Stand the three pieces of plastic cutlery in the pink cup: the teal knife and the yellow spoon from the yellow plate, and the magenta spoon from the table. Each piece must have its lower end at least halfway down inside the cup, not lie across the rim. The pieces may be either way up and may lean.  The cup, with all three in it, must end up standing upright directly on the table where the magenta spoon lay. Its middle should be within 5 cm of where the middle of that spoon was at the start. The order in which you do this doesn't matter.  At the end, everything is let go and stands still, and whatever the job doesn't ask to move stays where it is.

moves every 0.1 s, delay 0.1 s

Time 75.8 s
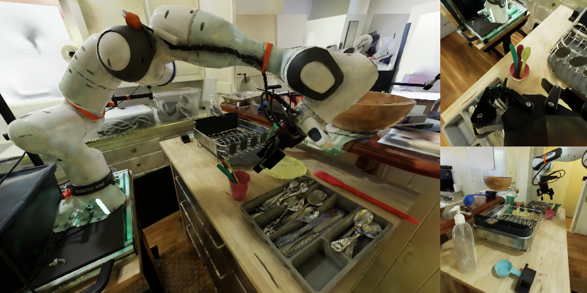C526 R523572362440578518531501595085e451493367

done
